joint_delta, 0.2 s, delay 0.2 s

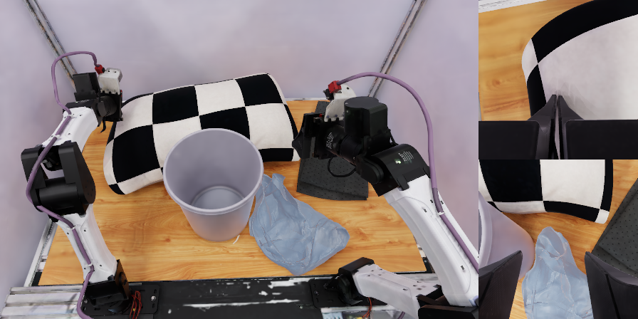R joints 22 61 74 -42 -1 11, 290 -182 316, 81 34 -49, 28 -94 -19, 64. L joints 9 116 96 -17 11 15, 555 376 151, 79 -5 -61, -13 -99 -8, 0. Camera -147 0 868, 57 -2 -82, -3 -100 1

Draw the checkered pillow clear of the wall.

R500500500500500500499 L465531516462489467500
